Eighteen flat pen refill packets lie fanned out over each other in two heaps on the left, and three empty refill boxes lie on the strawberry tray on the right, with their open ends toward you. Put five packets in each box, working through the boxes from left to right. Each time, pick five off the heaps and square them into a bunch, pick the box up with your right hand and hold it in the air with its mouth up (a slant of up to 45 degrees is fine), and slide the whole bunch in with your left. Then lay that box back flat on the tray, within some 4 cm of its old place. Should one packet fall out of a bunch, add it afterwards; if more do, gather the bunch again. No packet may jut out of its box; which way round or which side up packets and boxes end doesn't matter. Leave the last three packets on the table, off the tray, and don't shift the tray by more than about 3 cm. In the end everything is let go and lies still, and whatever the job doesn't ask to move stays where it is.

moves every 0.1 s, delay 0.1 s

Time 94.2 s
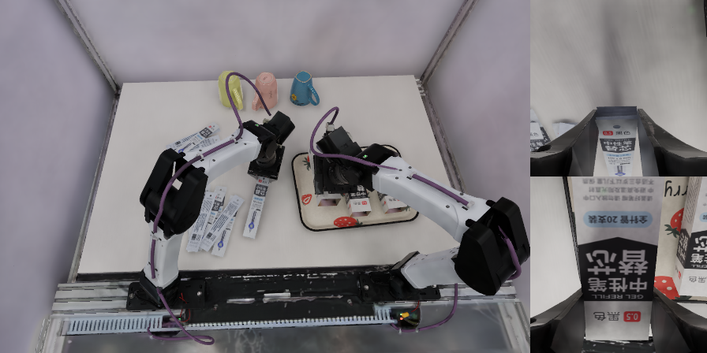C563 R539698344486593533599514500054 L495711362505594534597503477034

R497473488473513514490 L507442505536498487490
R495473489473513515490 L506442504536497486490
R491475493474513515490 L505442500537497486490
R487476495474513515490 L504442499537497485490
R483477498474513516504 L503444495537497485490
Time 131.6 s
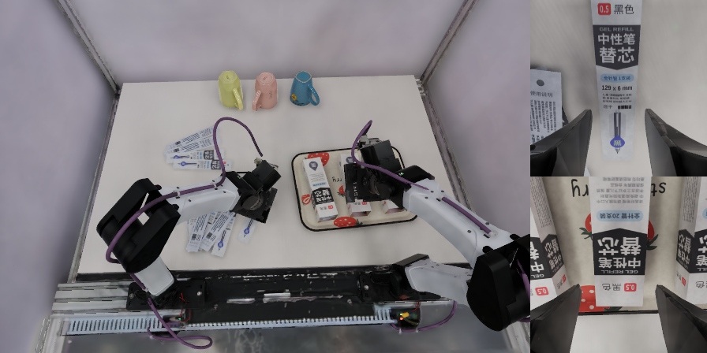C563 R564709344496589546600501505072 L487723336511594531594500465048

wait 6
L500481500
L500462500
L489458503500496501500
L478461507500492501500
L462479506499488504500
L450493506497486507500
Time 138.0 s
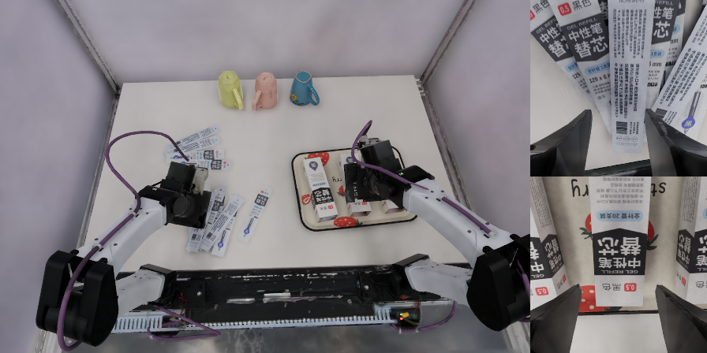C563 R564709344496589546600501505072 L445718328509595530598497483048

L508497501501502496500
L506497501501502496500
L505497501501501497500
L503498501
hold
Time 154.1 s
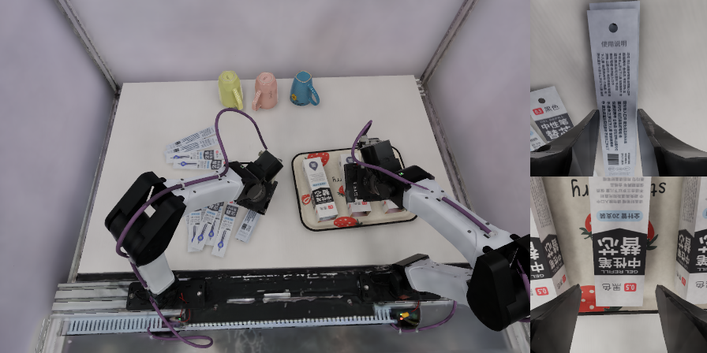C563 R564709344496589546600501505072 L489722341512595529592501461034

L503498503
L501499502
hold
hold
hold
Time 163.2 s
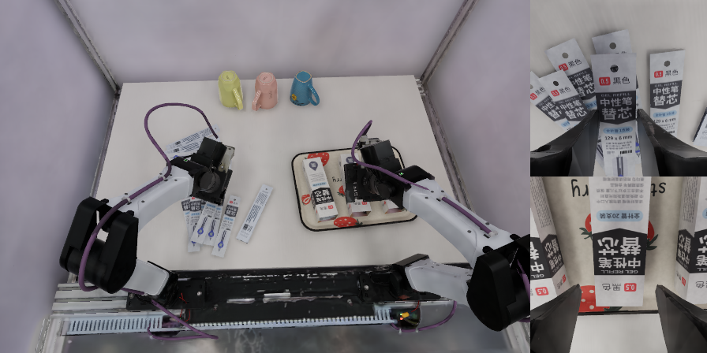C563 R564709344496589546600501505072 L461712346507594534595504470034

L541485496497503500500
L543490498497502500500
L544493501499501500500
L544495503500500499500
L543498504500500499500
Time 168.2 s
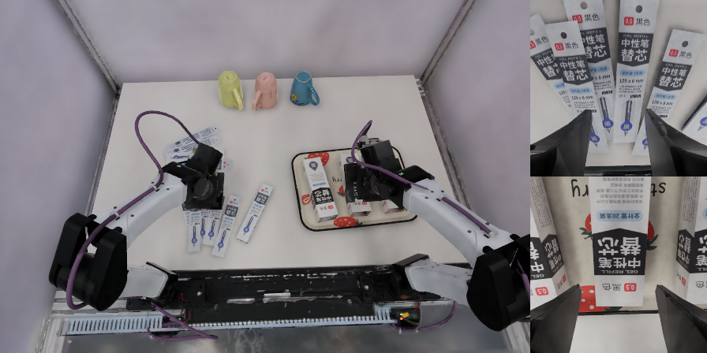C563 R564709344496589546600501505072 L453712338498595532600503500048

L476507499501494501500
L479505500502496501500
L484505501502497500500
L488506502
L489507502501499500500
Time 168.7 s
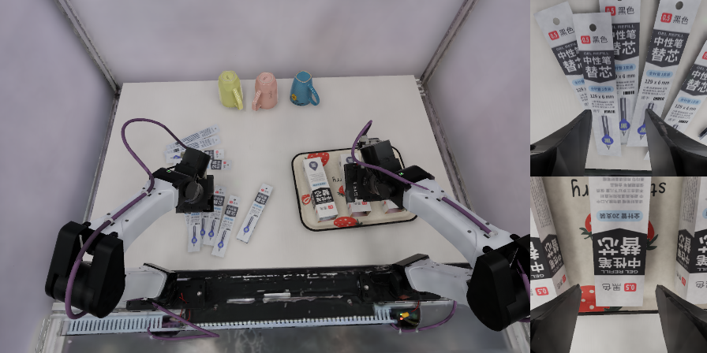C563 R564709344496589546600501505072 L447715336495595532600503507048

L490506502501499500500
L491506502
L492506501501499500500
L491506501
L494504502
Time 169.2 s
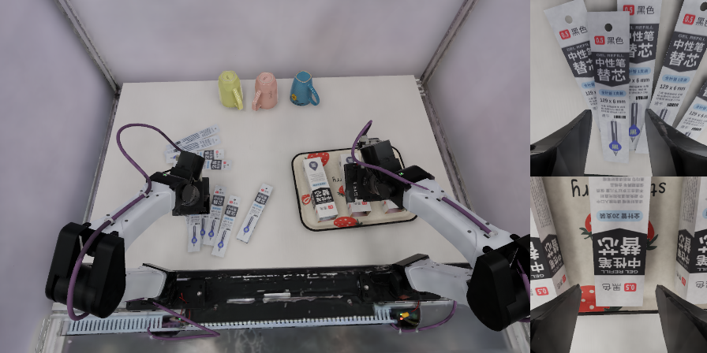C563 R564709344496589546600501505072 L444718336493595531600504509048

L495502502
L497501502
L498500502
L498500502
L498500501
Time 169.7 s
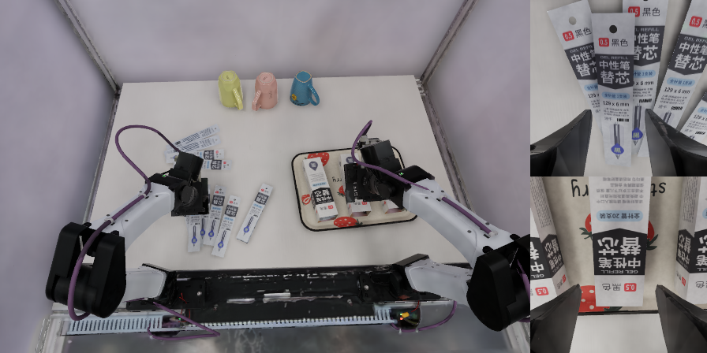C563 R564709344496589546600501505072 L443718336493594532599504509048

L498500501
hold
hold
hold
hold
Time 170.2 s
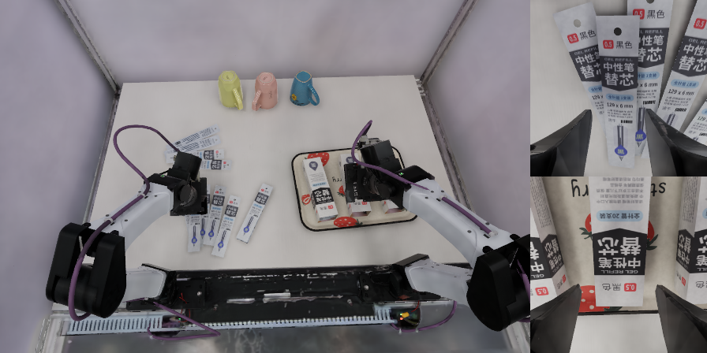C563 R564709344496589546600501505072 L442718336493594532600504509048

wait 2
L500504500500500496500
L499507500500500493500
L499509500501500490500
L501507501501501491500
L504505503502502494500
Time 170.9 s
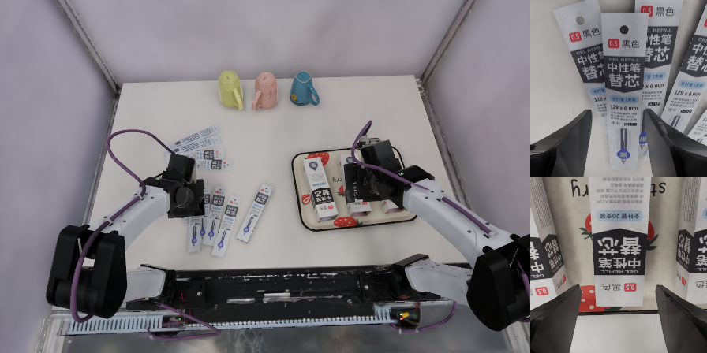C563 R564709344496589546600501505072 L441721335499595532599498511048

L506505504502502496500
L505506503501502498500
L504507502
L503505501
L502505501
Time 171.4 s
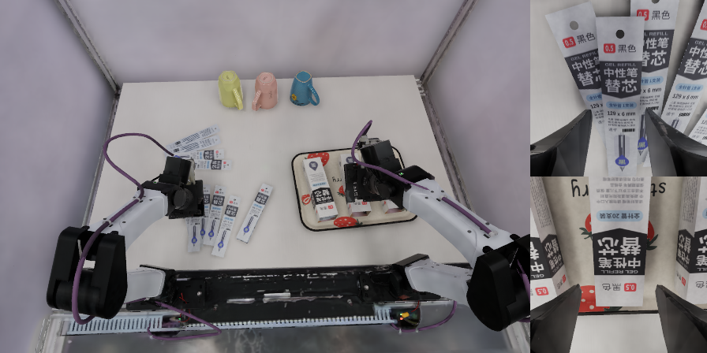C563 R564709344496589546600501505072 L442722336502594534599495510048

L502504499
L502504499
L502504498
L502504498
L501504499
L501502499
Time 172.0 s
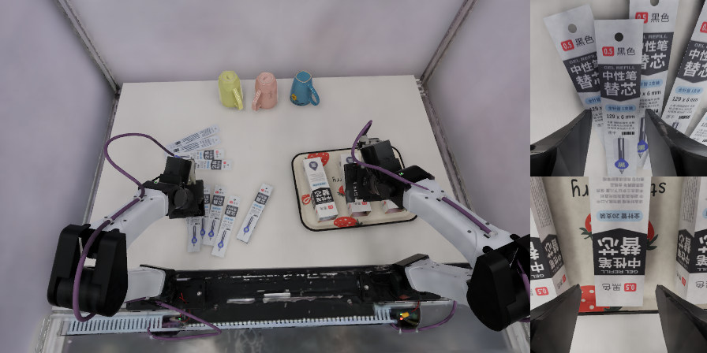C563 R564709344496589546600501505072 L442723336502594534599495509048

hold
hold
hold
L500500500500500500480
L500500500500500500480
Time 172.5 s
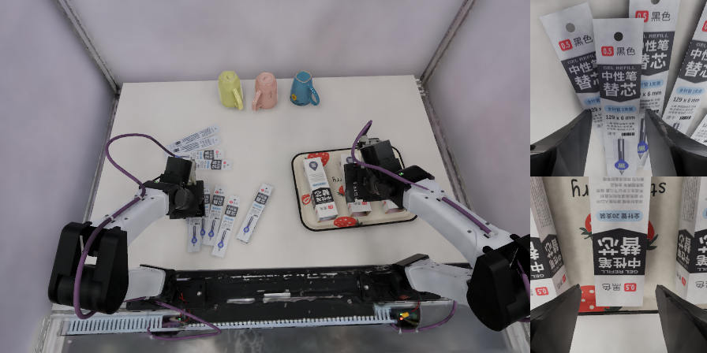C563 R564709344496589546600501505072 L442724336502594533599495509044

L500500500500500500485
L500500500500500500495
L500500500500500500495
L500500500500500500495
L500500500500500500505
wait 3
L500485500
L500470500
L500462500
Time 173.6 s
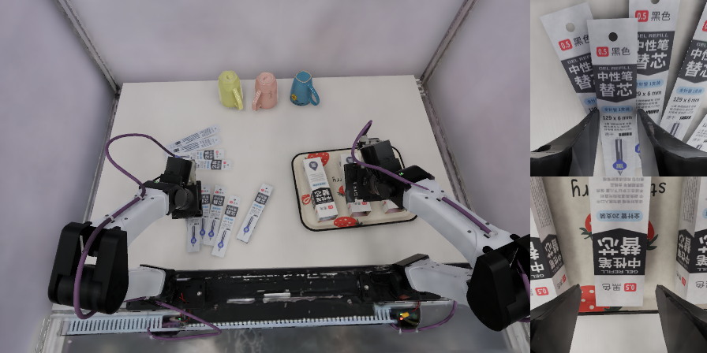C563 R564709344496589546600501505072 L442723336502595532599495509034

L511458504502504500500
L522463501500508501500
L535474497498511502500
L541481497497511503500
L542488499497510503500
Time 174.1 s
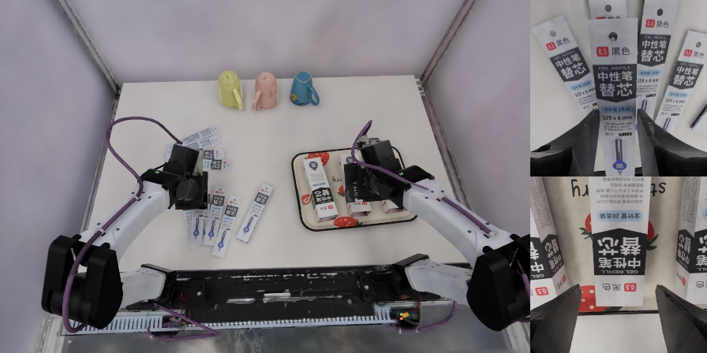C563 R564709344496589546600501505072 L452710338508593535600493496034

L541492500498508504500
R500502499 L541493503500508504500
R501503499 L542493505501508504500
R501506499 L542495507501508503500
R501510499 L542497507502508503500
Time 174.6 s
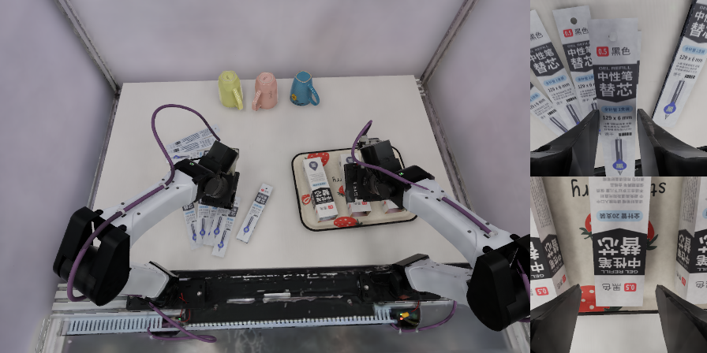C563 R564709344496589546600501505072 L470710339511595531598496478034

R501515498 L542499507502508503500
R501517498 L542500508503508503500
R500514500 L532498509503505502500
R500514501 L525502509504504501500
R500515502 L520504510504503500500
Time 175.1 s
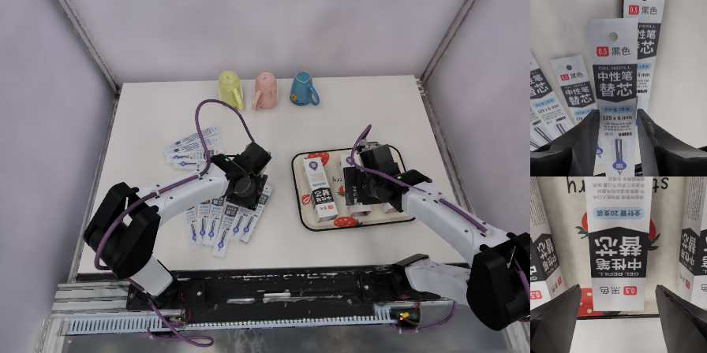C563 R565713344496589546600501505072 L484713340511595528594499466034

R500516500 L521506510504504500500
R500515500 L521505510504504500500
R500514500 L517503510504503499500
R500513500 L512502510505501499500
R500514500 L509501510505500499500
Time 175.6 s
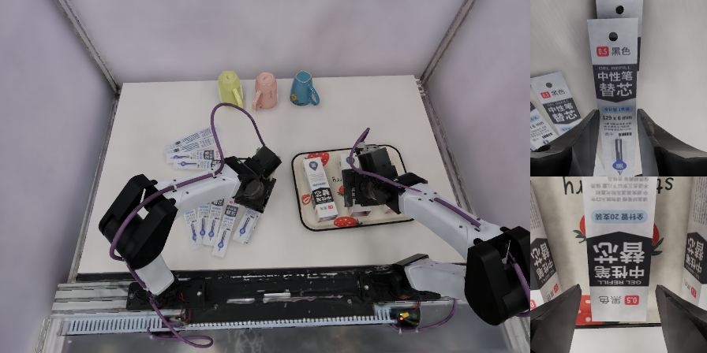C563 R565717344496589546600502505072 L488717341512596527593499462034

R500513500 L507503509504500499500
R500514500 L506506507503500500500
R501514500 L504507505
R501512499 L503507504
R501509499 L501504503
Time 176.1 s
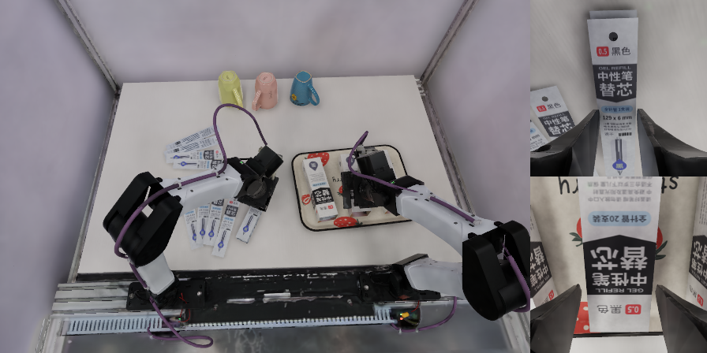C563 R565720344496589546600501505072 L490719342514595529593498462034

R500506500 L500503502
R501506499 L500502501
R501506498 L499502500
R501505498 L499502500
R501503498 L499502500
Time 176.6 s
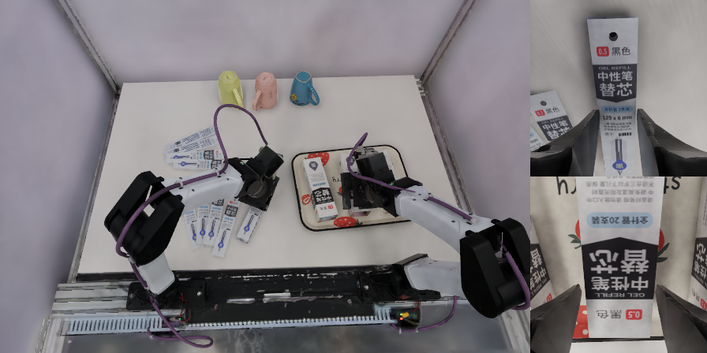C563 R565721344496589546600502505072 L490719343514595529593498462034

L499502500
L499501500
hold
hold
hold
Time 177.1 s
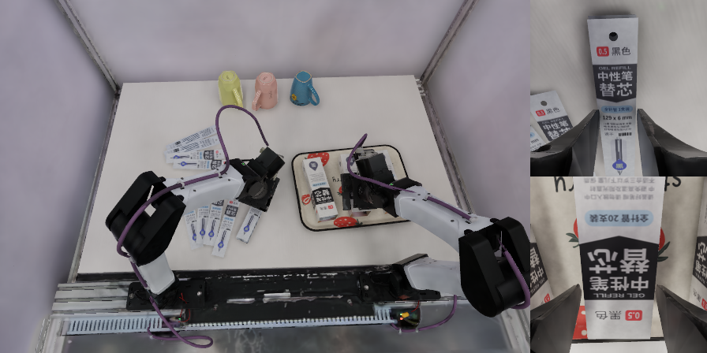C563 R565722343496589546600502505072 L490720343512595530592500462034

hold
hold
L500500500500500500526
L500500500500500500526
L500500500500500500521
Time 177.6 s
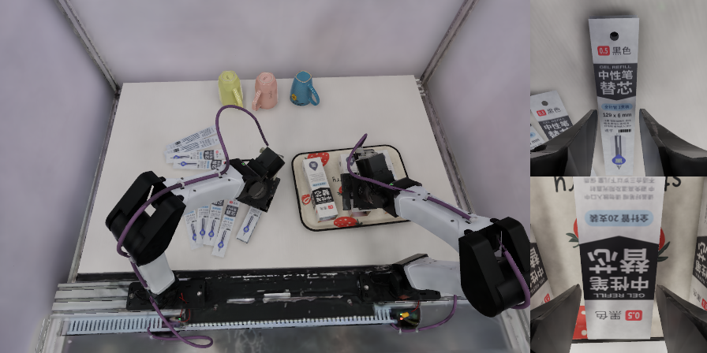C563 R565722343496589546600502505072 L490720343512594530593500462058

hold
hold
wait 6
L504496510495500502500
L509493520490500505500
L514493532485500507500
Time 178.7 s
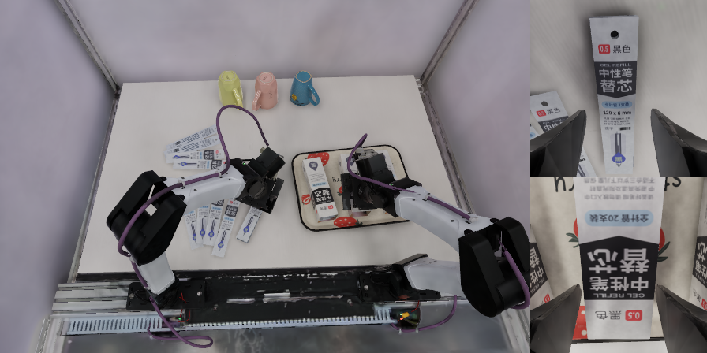C563 R565722343496589546600501505072 L492720345510595528592501462059

L514494534484500507500
L503497521485500506500
L497502509484501507500
L496504503483501507500
L499504507485501506500
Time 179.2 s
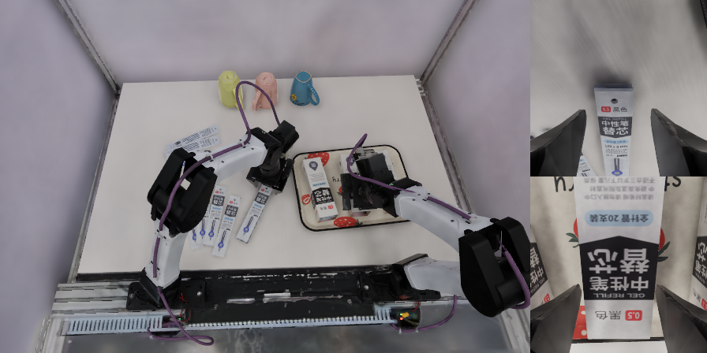C563 R565722343496589546600501505072 L498721358504599516593502462059

L498503505487500505500
L493503498490500503500
L492501494492500502500
L494498495494500500500
L494500496495500500500
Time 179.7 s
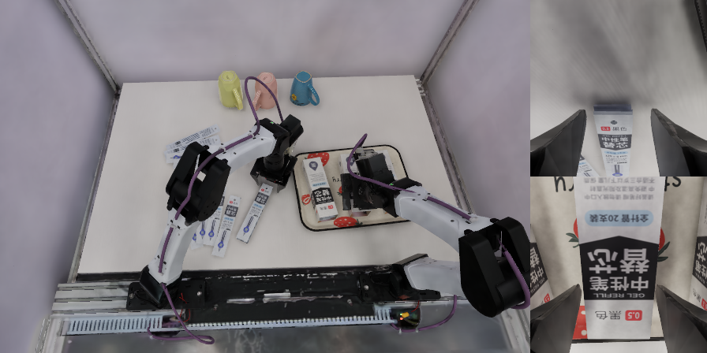C563 R565722343496589546600501505072 L499724360500600508593503462059

L495502497496500500500
L495504497496500500500
L494505497496500500500
L494506496496500500500
L494507497496500500500
L495507498496500500500
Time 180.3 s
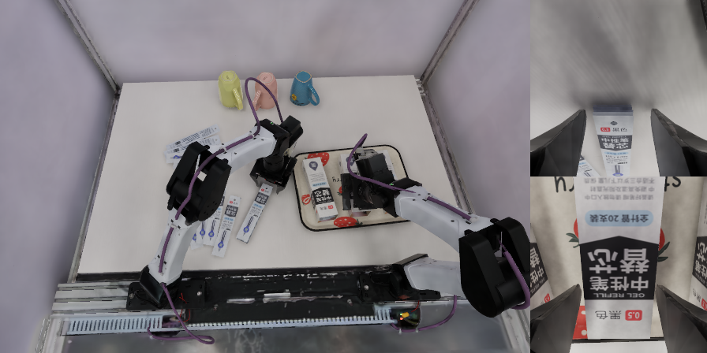C563 R565722344496589546600501505072 L498725359500600507592503462059

L496506499497500500500
L496504499497500499500
L496504499497500499500
L496504499497499499500
L496504499497499500500
L496504499
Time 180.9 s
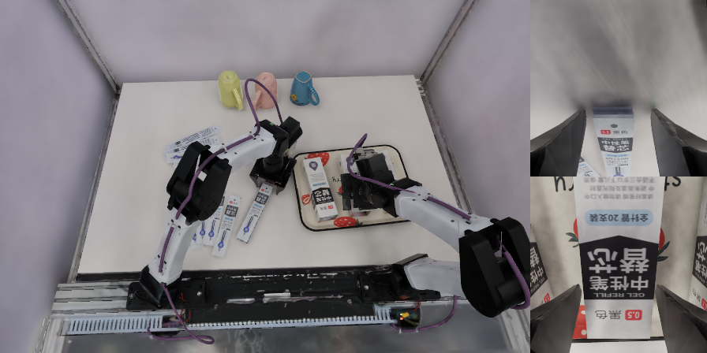C563 R565722343496589546600501505072 L498726359501600506592502462059

L496504499
L497503499
L497503499
L497503499
R500500501500500500474 L497503499499500501466
R500500501500500500474 L497503499499500501466
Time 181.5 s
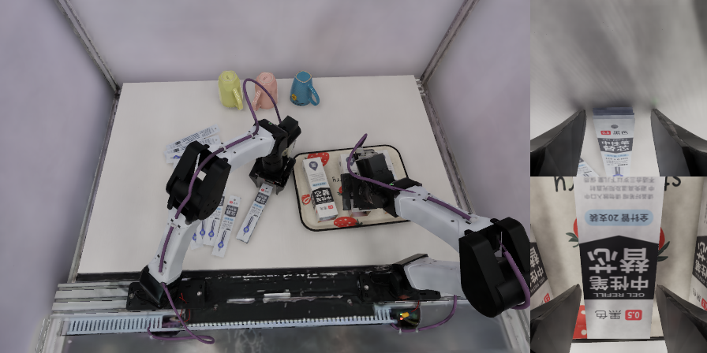C563 R565722343496589546600501505066 L498726359502600505593500462051

R500500500500500500481 L497503499499500501475
R500500500500500500493 L499503498499500501493
R500500501500500500493 L499503498499500501492
R500500501500500501493 L499503498499500501492
L498503498
L498503498
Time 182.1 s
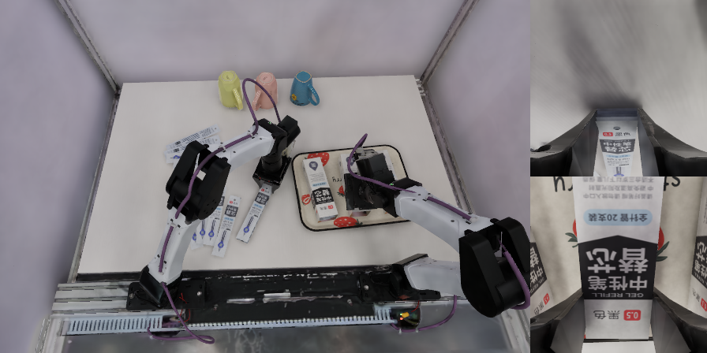C563 R565722344497589546600501505054 L498726359502600505593500462034

R498500500 L499503498
R497500500 L499503498
R497500500 L498503498
R498500500 L499503498
R498500500 L499503498
L498503498
L498503498
R499477500 L498485497507500498490
R500455500 L498468496514500494490
R492440499494504504490 L497456496521500491490
R484433501490508508490 L501444500527500488490
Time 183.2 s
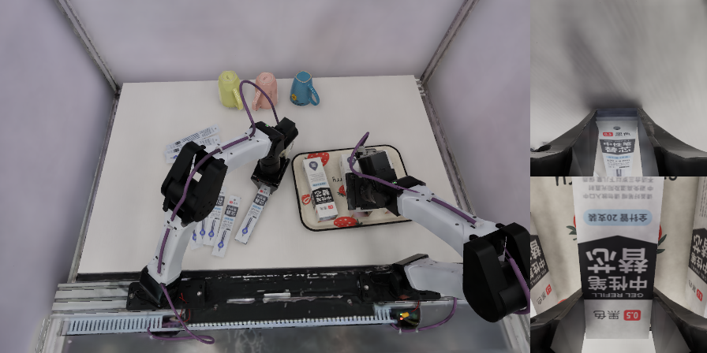C563 R564714344495589546600503505054 L494725356502600508593501463034

R479442494482511511490 L510436508533500483490
R479454484475514512504 L516432511536500481490
R478462480472515513500 L516434510536500480490
R477462481472515514490 L515438509535499481490
R476464484473516515490 L513441506534499481490
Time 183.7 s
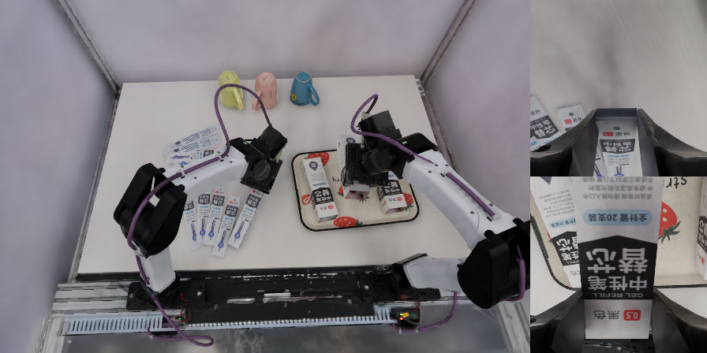C563 R555692346487595529598516492054 L492709352514591538592502461034

R476465487473516515490 L511441504535498480490
R476470490473516515504 L509440501535498480490
R476472492473516515500 L508440500535498479490
R473475495473516515490 L506441496535498479490
R471477497473516515490 L504443494535498478490
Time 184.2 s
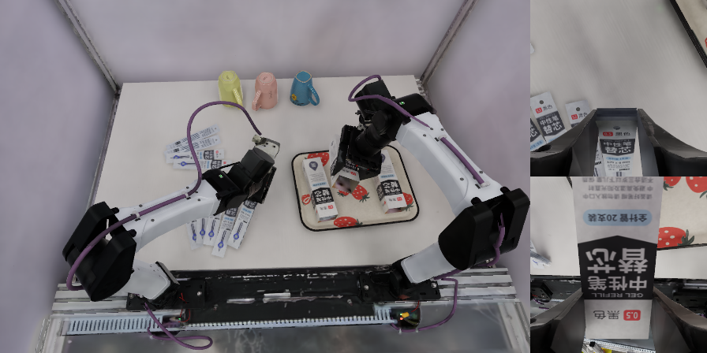C563 R546682346474596506592527470054 L490699347526572564592503460034

R468478500473516515490 L501441489536498478490
R466479501473516516504 L499438486535498478490
R467480501475516515500 L498434485533497479490
R467481502476515514490 L497430486530497480490
R472482500479513512490 L497433490526496481490
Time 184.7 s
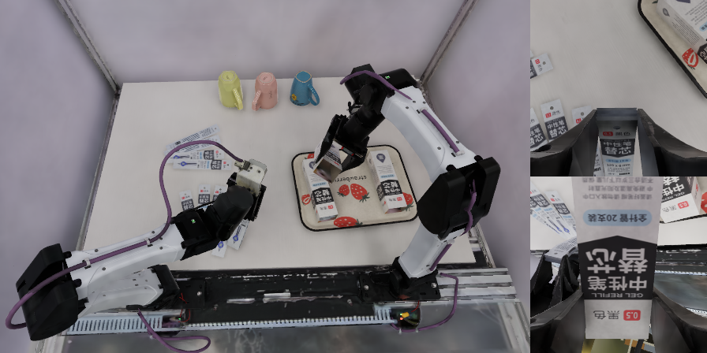C563 R534677350458590487581530449054 L488687337537542583591504458034

R472482501480512512490 L497432496519499484490
R472483502481512511504 L498432500513503487490
R472483503481511511500 L500433502508506490490
R471484504481511511490 L504427501507509490490
R470484503480510512490 L505427500505512491490
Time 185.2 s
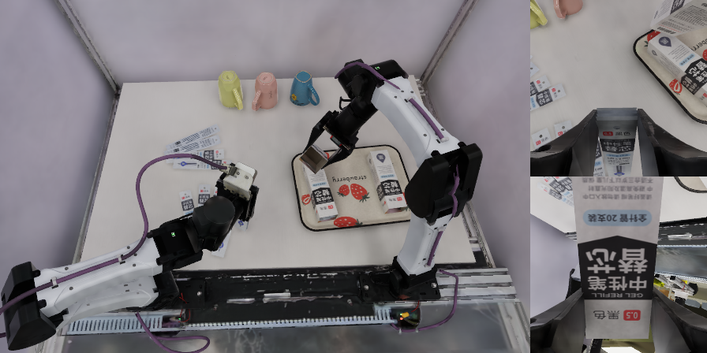C563 R526674354446581478570528434054 L487669336542526587590502456034

R470484502480510512490 L505433498504513493490
R470484502480510512504 L506435497504515493490
R471485503480510512500 L507435495504516494490
R473485503480510512490 L508437495504516494490
R475487505481510513490 L509436495504516494490
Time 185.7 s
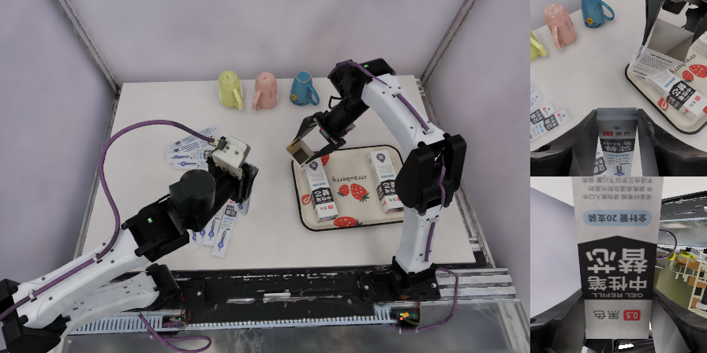C563 R518672356435570470559522422054 L487651339553523582584500446034

R476488507481510513490 L510435496504517494490
R477489508482509513504 L510436496504516494490
R480493508481509513500 L511435497504517493490
R482496508480510513490 L513435496504517493490
R484497507480510513490 L512436497505517493490
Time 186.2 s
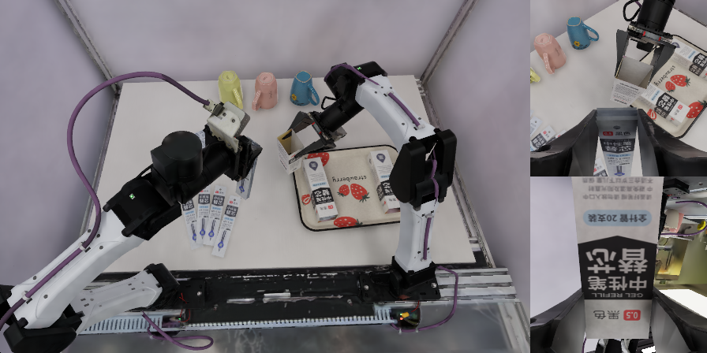C563 R512671360424557468548515414054 L490634343564522574576498435034

R486499507479510513490 L515436498505517493490
R488499510479510513504 L515436499506517493490
R490499511480510514500 L516437500506517494490
R492499509483507511490 L518440502506517494490
R494497505487505508490 L520442504506517494490
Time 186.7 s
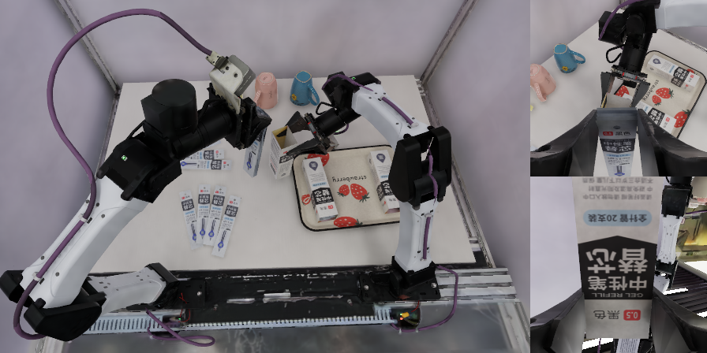C563 R508673362416543467538504408054 L497619351574520564566496425034

R497494504491503506490 L521444505506517494490
R498494501492502504504 L523451509506517494490
R499496500492502504500 L524458509506516494490
R499496500492501503490 L522464508506515494490
R499497499493501503490 L519467504506513494490
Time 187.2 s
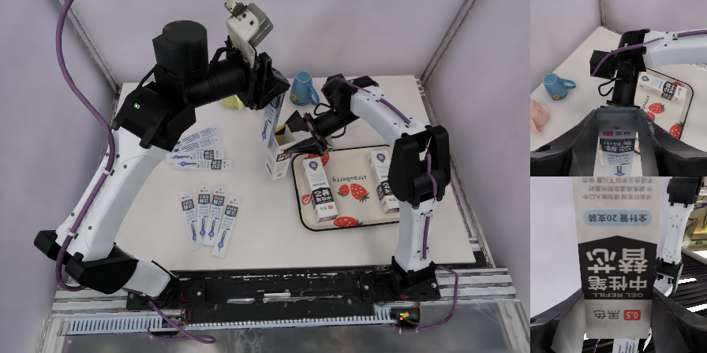C563 R507672363414538467537502407054 L506610362583519552554495416034

R500499500495501501490 L510468495506510494490
R501499500497501500490 L505473491507509494490
L502476488508509494490
R501500499499500500504 L503477490508509493490
L504480493508508493490
